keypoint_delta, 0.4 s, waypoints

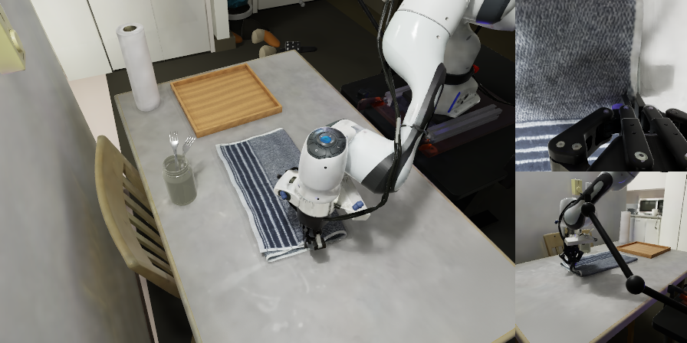R 125 783 457, 1 100 0, 23 -1 -97, 9. Camera 803, 0 75 66, 100 0 0

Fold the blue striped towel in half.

R500470512501500492498500511
